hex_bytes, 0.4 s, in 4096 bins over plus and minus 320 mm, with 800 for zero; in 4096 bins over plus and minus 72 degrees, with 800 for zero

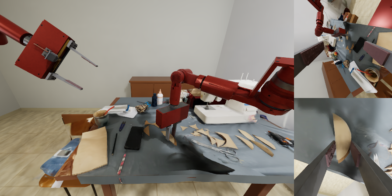R 121 378 399, 0 100 1, 86 -1 50, 32. L -222 66 367, 80 60 5, -55 77 -32, 94. Base. Camera 426, 0 38 92, 100 0 0

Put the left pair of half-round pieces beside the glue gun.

756B687967C08288D6C7E800800800800800800000800800800
